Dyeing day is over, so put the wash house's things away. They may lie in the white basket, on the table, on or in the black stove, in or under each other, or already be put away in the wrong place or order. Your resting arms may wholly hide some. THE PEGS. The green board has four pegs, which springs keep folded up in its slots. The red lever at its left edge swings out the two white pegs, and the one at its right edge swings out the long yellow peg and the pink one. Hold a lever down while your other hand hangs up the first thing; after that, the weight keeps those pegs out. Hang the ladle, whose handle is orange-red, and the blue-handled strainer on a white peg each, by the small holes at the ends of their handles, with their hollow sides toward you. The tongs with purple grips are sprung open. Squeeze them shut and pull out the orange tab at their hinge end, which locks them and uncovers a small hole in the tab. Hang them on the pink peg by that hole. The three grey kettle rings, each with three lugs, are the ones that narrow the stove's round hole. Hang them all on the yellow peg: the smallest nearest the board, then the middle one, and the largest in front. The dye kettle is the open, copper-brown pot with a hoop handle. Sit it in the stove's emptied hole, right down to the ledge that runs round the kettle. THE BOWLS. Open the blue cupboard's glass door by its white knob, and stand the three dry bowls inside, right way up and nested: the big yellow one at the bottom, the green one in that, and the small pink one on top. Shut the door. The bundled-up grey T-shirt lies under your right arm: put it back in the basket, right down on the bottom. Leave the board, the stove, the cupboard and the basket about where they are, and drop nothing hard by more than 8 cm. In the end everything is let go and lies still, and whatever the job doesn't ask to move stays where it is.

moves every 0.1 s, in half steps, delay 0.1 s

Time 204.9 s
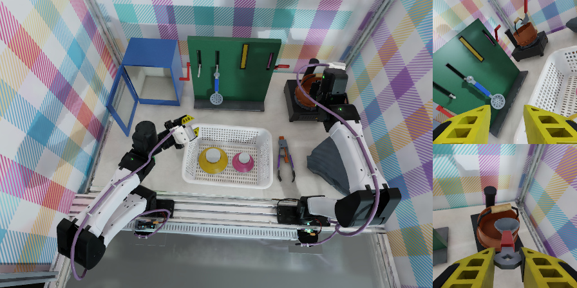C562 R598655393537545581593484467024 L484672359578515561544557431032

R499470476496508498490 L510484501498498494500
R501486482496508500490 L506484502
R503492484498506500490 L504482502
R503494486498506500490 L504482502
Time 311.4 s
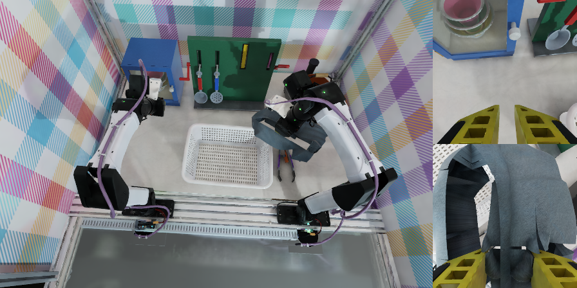C562 R559673360493596526559484579037 L446684389510577564599499486014

R379478482506450504490
R377482478506452504490
R380486468504454502490
R382488464502454502490
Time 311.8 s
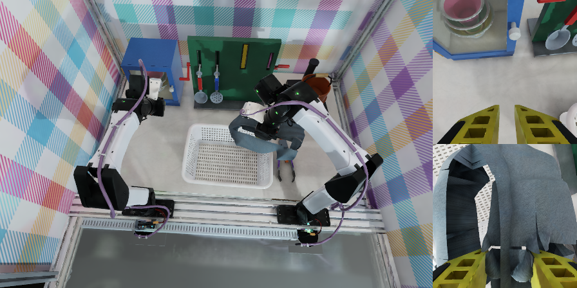C562 R537674356488597521534485593037 L446684389510577564599499486014

R388486464502458502490
R396486465500460502490
R420482472502468502490
R443480479502476504490
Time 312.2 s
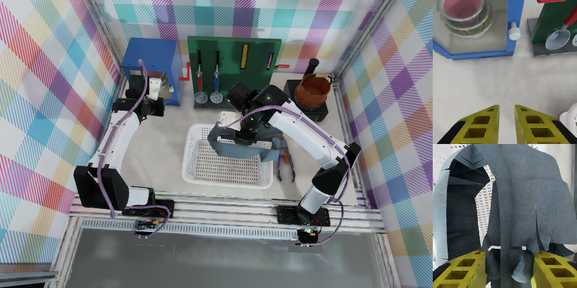C562 R519676352485597517515485598037 L446684389510577564599499486014

R469478486502484506490
R485476489502490506490
R490476491502492506490
R490476491502492506490
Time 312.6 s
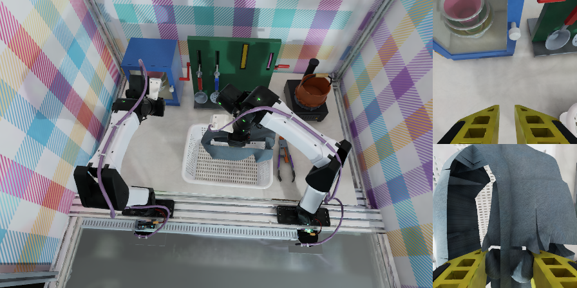C562 R517676351485598516512485598037 L446684389510577564599499486014

R490476491504492506490
R490478491504492506490
R490482493502494506490
R494486494502496504490
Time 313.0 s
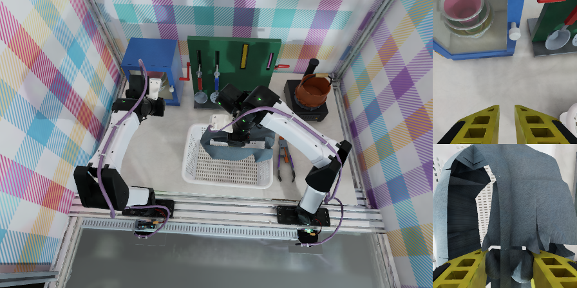C562 R516675350484597517510484598037 L446684389510577564599499486014

R498490496
R500494496
R500496496
R500496498
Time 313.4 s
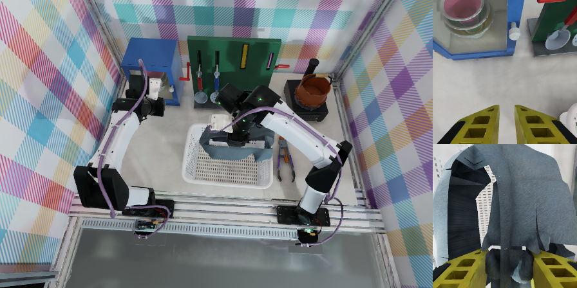C562 R516674350484597517509484598037 L446684389510577564599499486014

R500496498
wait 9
R498508494494500494490
R497518486487502489490
R475542483479502479490
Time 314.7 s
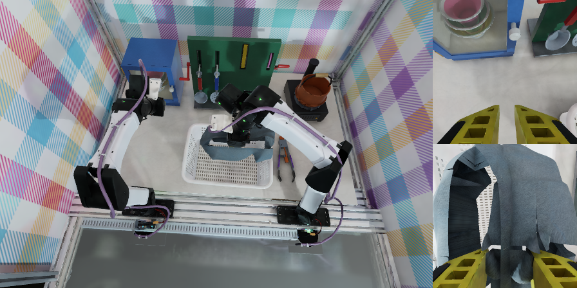C562 R515673349483597517508484598036 L446684389510576564599499486014

R455574486470502469490
R444606497472502469490
R448618503479502475490
R470612504487504485490
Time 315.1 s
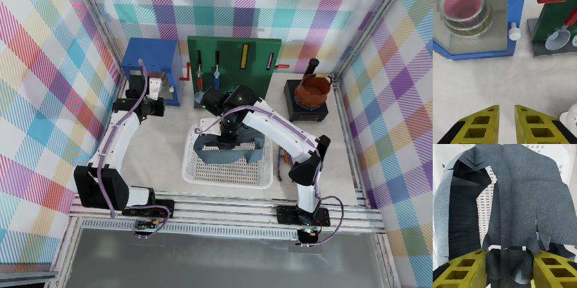C562 R506683348493599507505494600036 L446684389510576564599499486014

R480608509496504494490
R490616508496504496490
R492608508
R492584508502504504490
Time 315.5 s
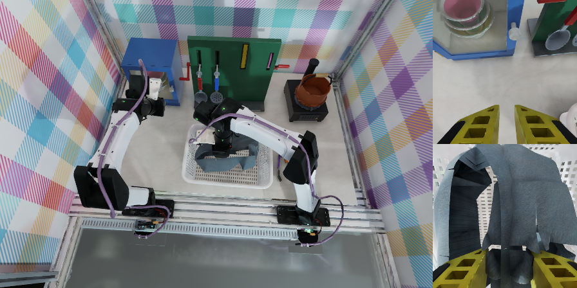C562 R506700348499600502504498600036 L446684389510576564599499486014

R494570506502504504490
R498554504502504504490
R502548502
R508540498500504500490
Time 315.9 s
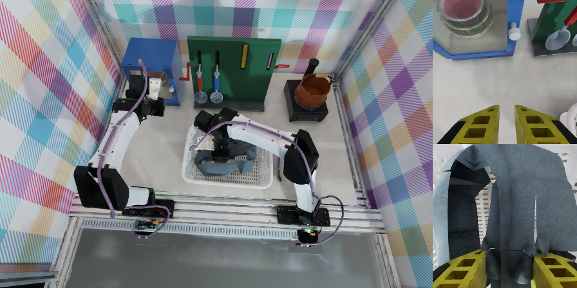C562 R505709348499600502504498600036 L446684389510576564599499486014

R510534497498504496490
R510528497
R510526497498504496490
R510526497498504496490
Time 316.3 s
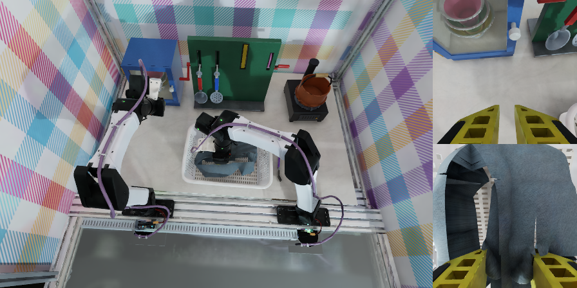C562 R506711348498600503505497600036 L446684389510576564599499486014

R510526497498504496490
R508524498498504496490
R508524498498504496490
R508522498
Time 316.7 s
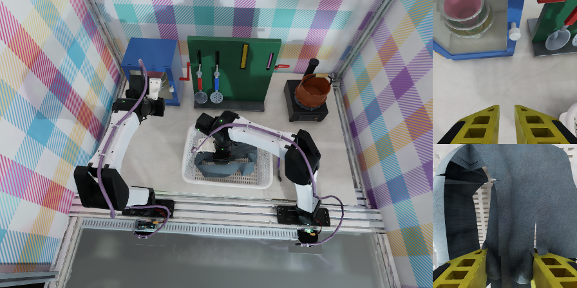C562 R506711348498600503505497600036 L446684389510576564599499486014

R506516500
R504512500
R504510500
R504508500
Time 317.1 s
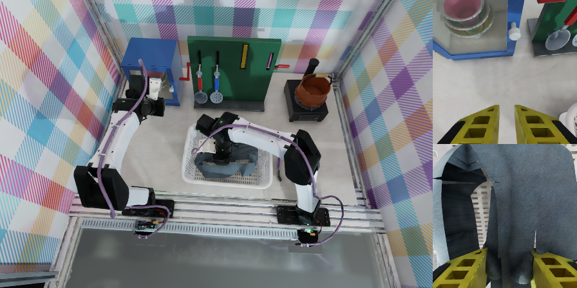C562 R506713347499600502506498600036 L446684389510576564599499486014

R504508500
R502506500
R502506498
R502506498
R502506500498500498539
R504506500498500498539
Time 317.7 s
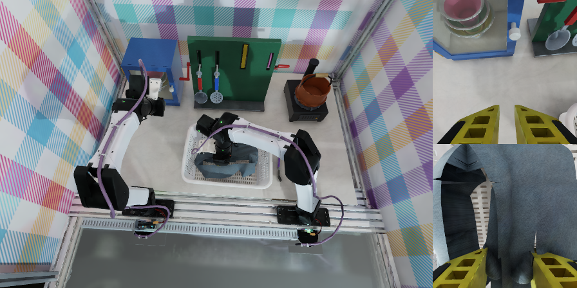C562 R507713347499600502506498600043 L446684389510576564599499486014

R502504500498500498526
hold
R500498498
R504494496498498496500
